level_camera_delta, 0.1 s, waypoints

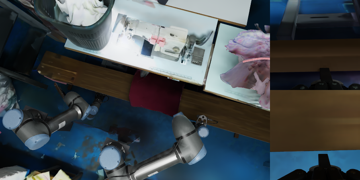R 506 1747 75, 14 96 22, 95 -7 -29, 0. L -300 2020 426, 22 58 78, 96 1 -28, 0. Camera 2155, 0 98 20, 100 0 0

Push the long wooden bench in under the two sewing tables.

R500500501499500501499 L497500500501500499499
